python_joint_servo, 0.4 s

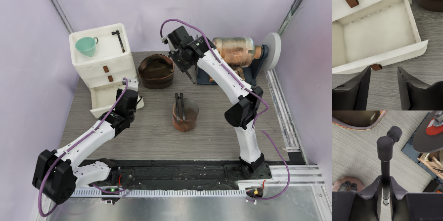R joints 37 122 136 -68 15 -4, 422 -45 240, 60 13 -79, 51 -82 25, 11. L joints -32 65 40 -10 -38 -2, 313 229 156, 87 17 -46, 2 -95 -31, 37. Camera -175 30 909, 49 2 -87, -4 -100 -4
right.servo_j([0.647, 2.130, 2.372, -1.195, 0.262, -0.073])
right.gripper.move(0.011)
left.servo_j([-0.558, 1.126, 0.692, -0.179, -0.660, -0.039])
left.gripper.move(0.037)

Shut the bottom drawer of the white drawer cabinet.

right.servo_j([0.702, 2.199, 2.401, -1.129, 0.465, -0.434])
right.gripper.move(0.000)
left.servo_j([-0.418, 1.055, 0.614, -0.234, -0.521, -0.333])
left.gripper.move(0.038)
